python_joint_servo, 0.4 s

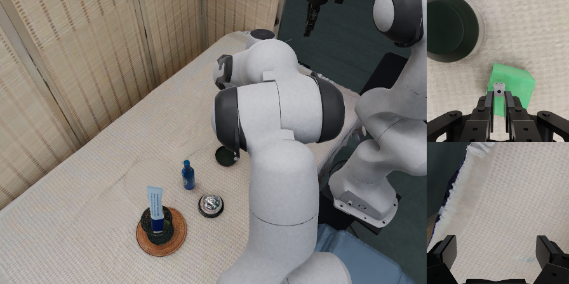R joints -115 -9 78 -124 10 122 64, 437 -551 266, 1 1 -100, -48 88 0, 72. L joints -37 31 -12 -106 9 136 85, 424 -231 92, -1 0 -100, 7 100 0, 9. Camera 24 422 986, 38 -42 -83, -74 -67 1
right.servo_j([-1.998, -0.151, 1.362, -2.161, 0.182, 2.122, 1.117])
right.gripper.move(0.072)
left.servo_j([-0.652, 0.540, -0.211, -1.851, 0.149, 2.370, 1.481])
left.gripper.move(0.009)

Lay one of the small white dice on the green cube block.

left.servo_j([-0.658, 0.568, -0.200, -1.845, 0.153, 2.394, 1.483])
left.gripper.move(0.000)
